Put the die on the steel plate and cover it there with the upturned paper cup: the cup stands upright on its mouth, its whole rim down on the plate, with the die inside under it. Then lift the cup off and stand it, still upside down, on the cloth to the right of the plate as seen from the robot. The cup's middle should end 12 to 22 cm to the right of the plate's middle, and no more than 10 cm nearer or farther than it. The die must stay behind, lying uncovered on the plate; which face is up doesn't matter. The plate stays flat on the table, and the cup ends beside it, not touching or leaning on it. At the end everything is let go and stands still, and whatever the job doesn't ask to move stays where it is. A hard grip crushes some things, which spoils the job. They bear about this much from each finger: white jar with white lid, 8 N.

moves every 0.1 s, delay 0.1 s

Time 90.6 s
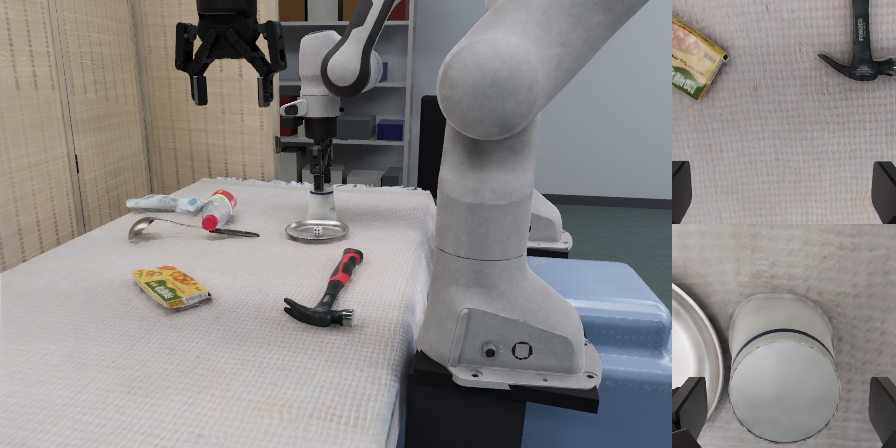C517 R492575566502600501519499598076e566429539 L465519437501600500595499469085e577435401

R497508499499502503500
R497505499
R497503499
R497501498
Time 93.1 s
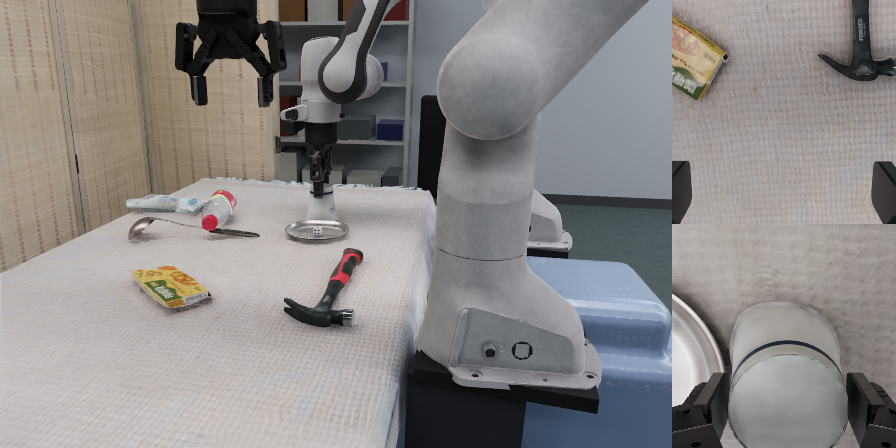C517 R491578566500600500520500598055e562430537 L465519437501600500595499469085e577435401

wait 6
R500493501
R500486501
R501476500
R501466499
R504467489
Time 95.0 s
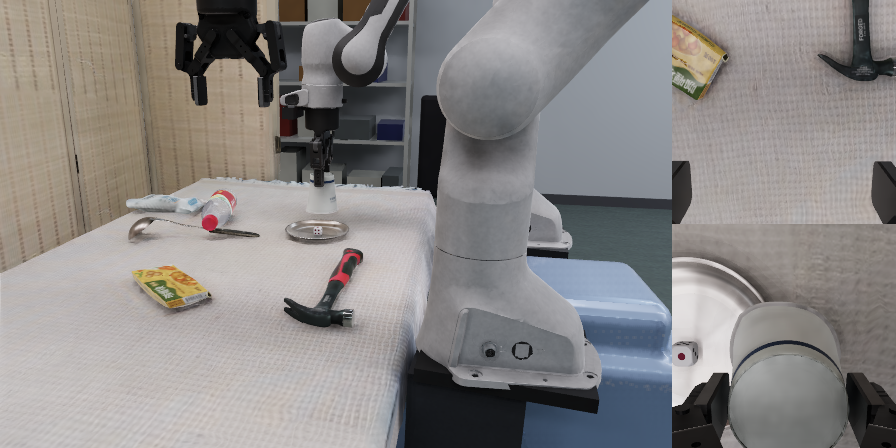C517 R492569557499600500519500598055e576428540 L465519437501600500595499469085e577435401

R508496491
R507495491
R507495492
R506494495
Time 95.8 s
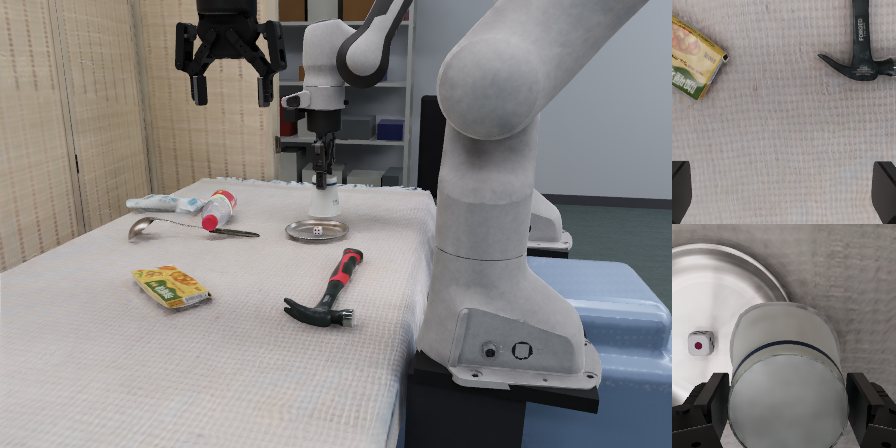C517 R493570553500600500520500598055e577428540 L465519437501600500595499469085e577435401

R504495499
R504496499
R503497500
R502499501
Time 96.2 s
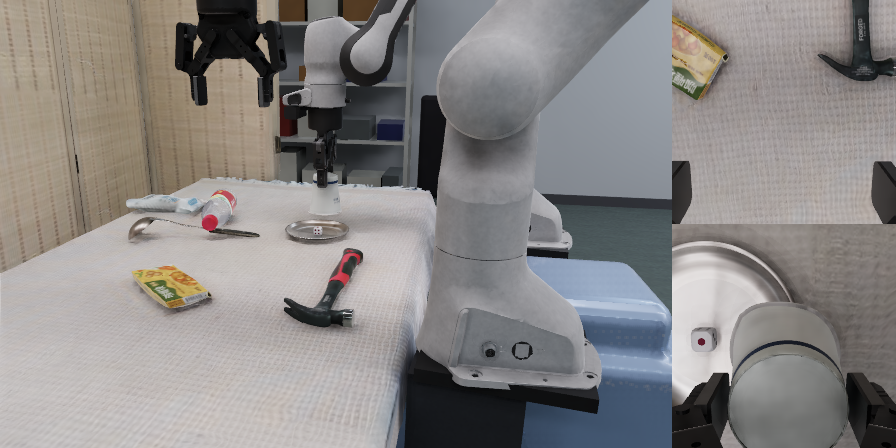C517 R494568552500600500520500598055e579427541 L465519437501600500595499469085e577435401

R501501502
R500502503
R500502503
R499502502
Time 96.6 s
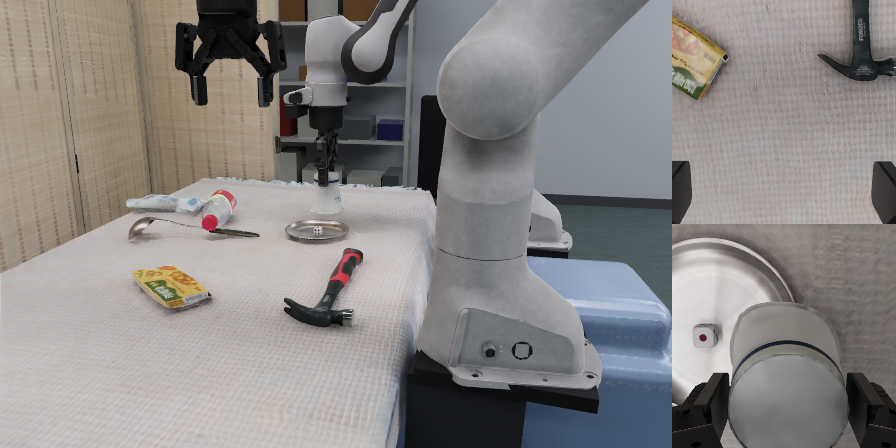C517 R494568552500600500521500598055e580427541 L465519437501600500595499469085e577435401

R499502501
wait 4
R495502488
R490503476
R487506465
R485508461
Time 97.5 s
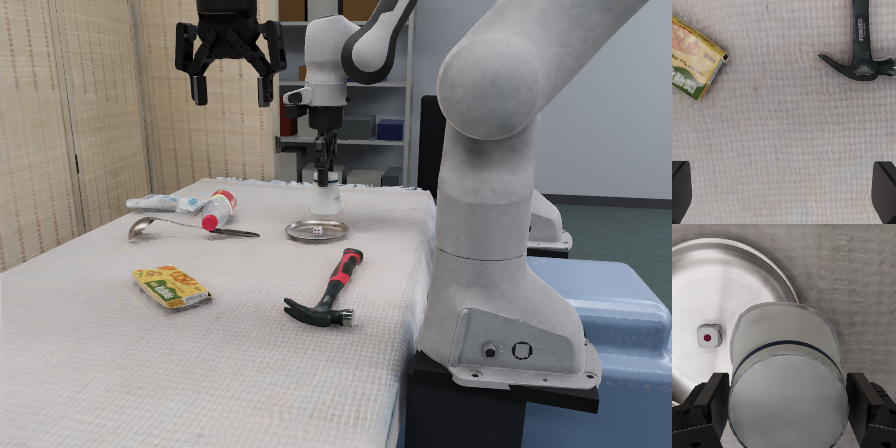C517 R494568550500600500520500598055e580427541 L465519437501600500595499469085e577435401

R485510463
R486511472
R487514483
R488516490
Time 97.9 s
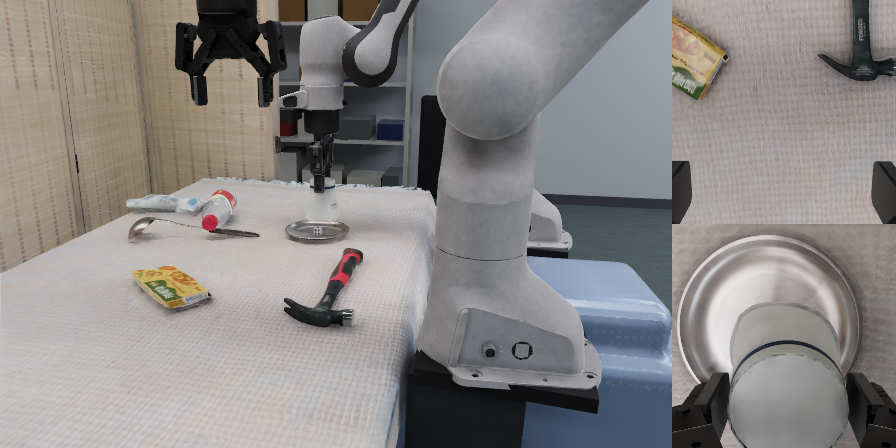C517 R492569541500600500518500598055e577427539 L465519437501600500595499469085e577435401

R489517494
R489517495
R490516496
R490514496
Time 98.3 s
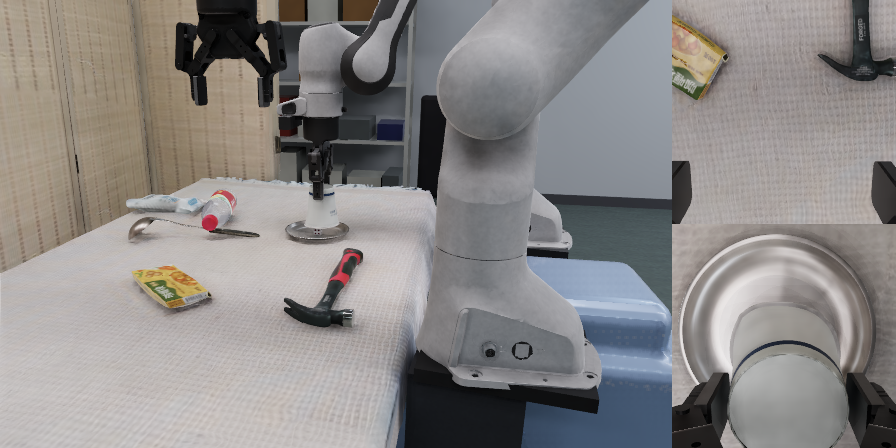C517 R492573540500600500520500598055e573428537 L465519437501600500595499469085e577435401

R490513497
R489513497
R489510497
R489508497
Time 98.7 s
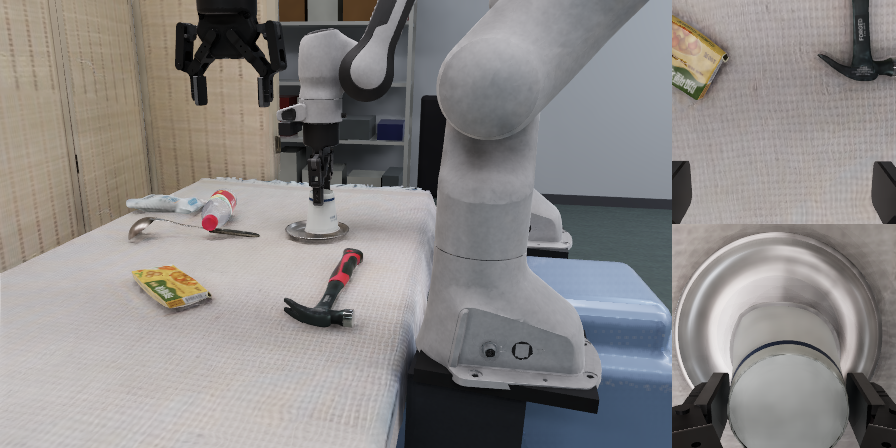C517 R492575540500600500521500598055e569428536 L465519437501600500595499469085e577435401

R490506497
R490505497
R490504497
R490504497
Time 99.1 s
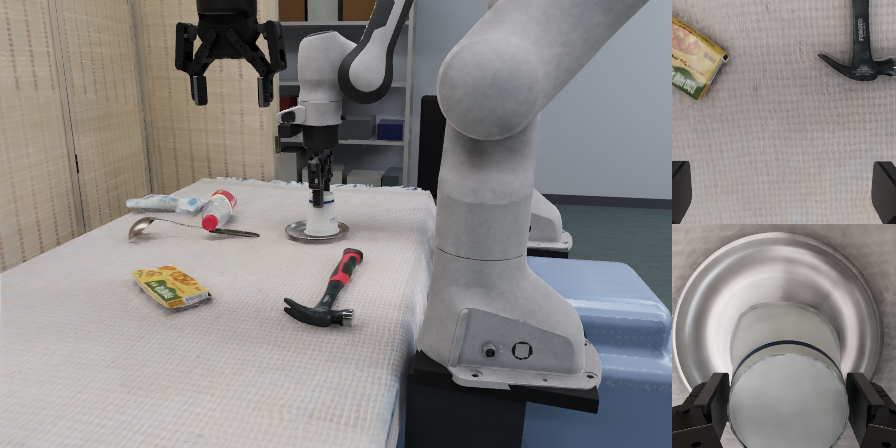C517 R492576540500600500521500598055e568428535 L465519437501600500595499469085e577435401

R491504498
R494504499
R497503500
hold
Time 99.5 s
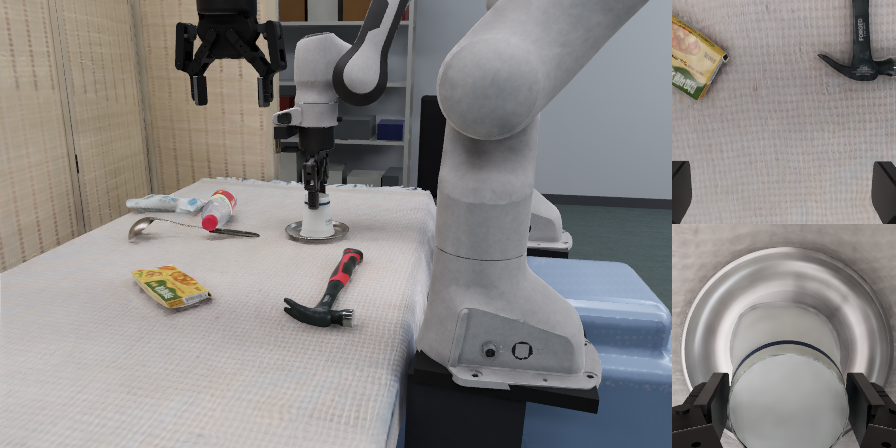C517 R489577539500600500520500598055e565429534 L465519437501600500595499469085e577435401

hold
R502499501
R502499501
R502499501
R502499500
R502499500
R502499500
R502499500
R502499500
R502499500500500500508
R502499499500500500508
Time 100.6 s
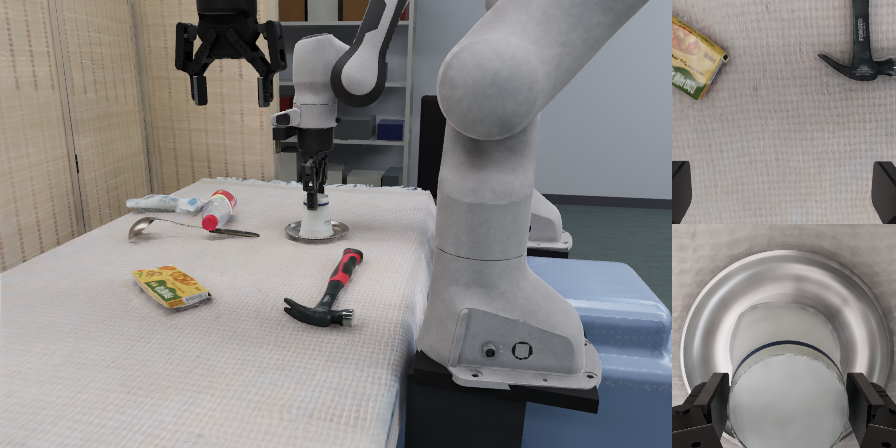C517 R489577539500600500520500598055e564429533 L465519437501600500595499469085e577435401

R502499499500500500508
R502499499
R501499499
hold
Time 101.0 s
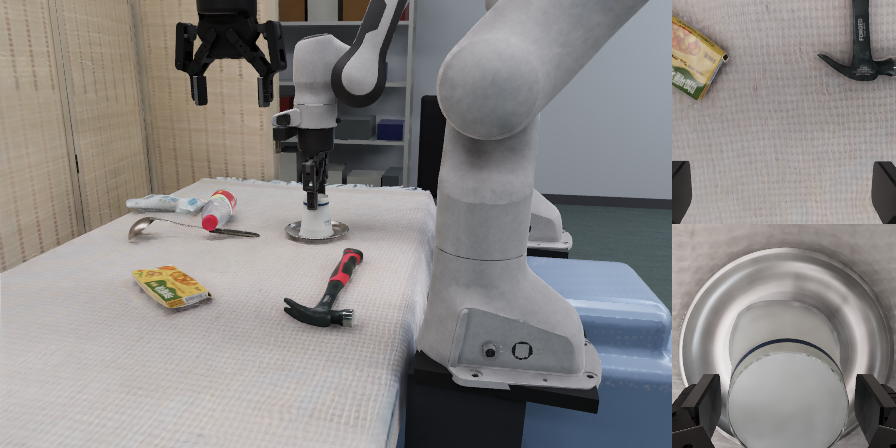C517 R489578539500600500521500598063e564429533 L465519437501600500595499469085e577435401

hold
R500498499
hold
hold
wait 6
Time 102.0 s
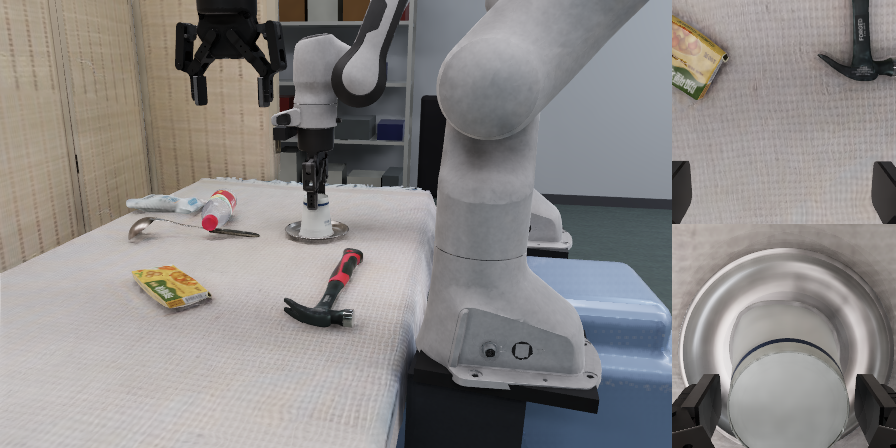C517 R489577539500600501520499598063e565429533 L465519437501600500595499469085e577435401

hold
hold
hold
hold
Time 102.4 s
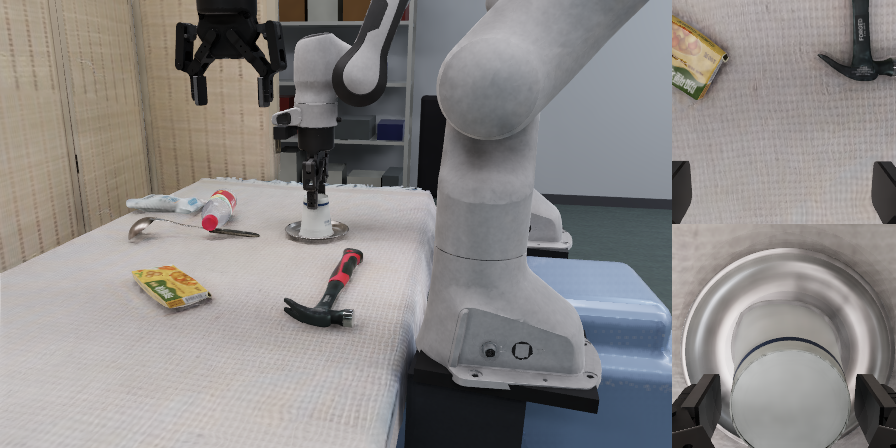C517 R489577539500600500520500598063e565429534 L465519437501600500595499469085e577435401

hold
hold
R500500501500500499491
R500500501500500499491
R500500501500500500492
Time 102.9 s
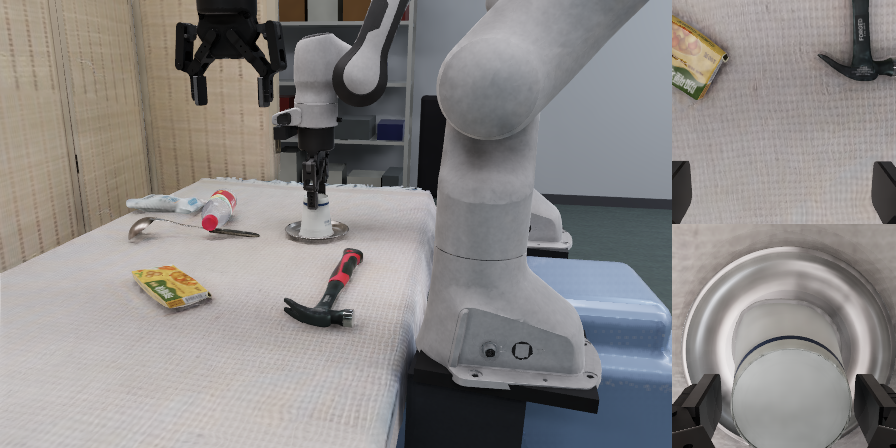C517 R489577539500600500520500598059e565429534 L465519437501600500595499469085e577435401

hold
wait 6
R500485500
R500471501
R503468514
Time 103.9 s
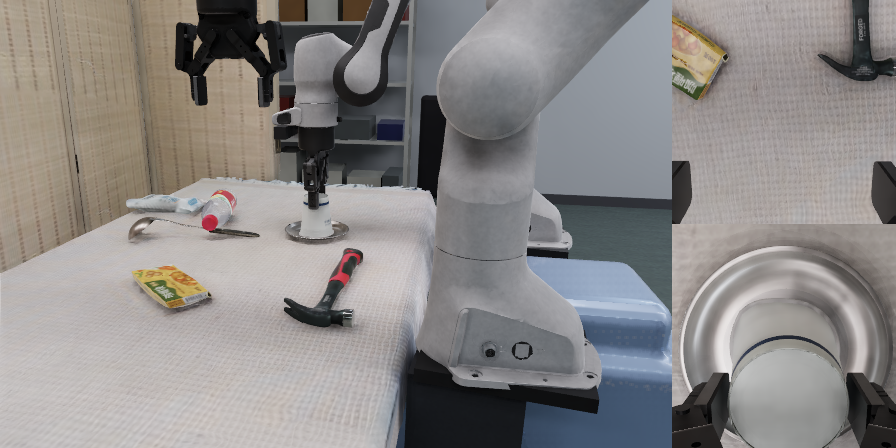C517 R490576539500600501520499598055e567429534 L465519437501600500595499469085e577435401

R504468527
R507475537
R510486544
R512495546
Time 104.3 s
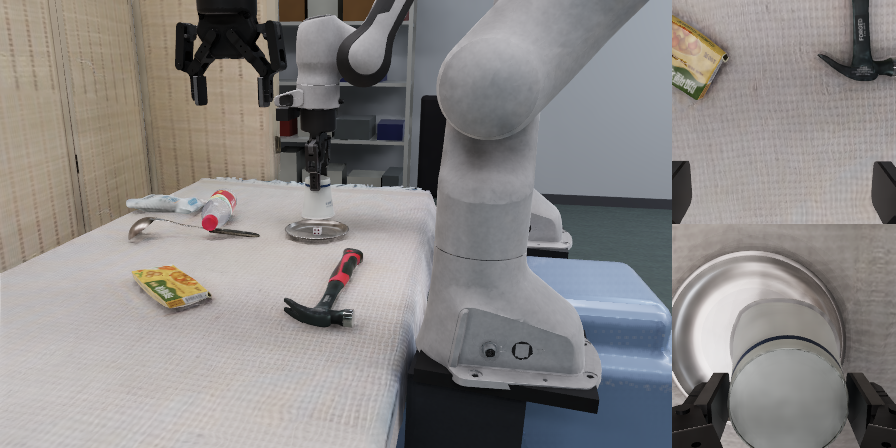C517 R490568546500600501521499598055e577427539 L465519437501600500595499469085e577435401

R513501547
R510503534
R510503534
R508503533
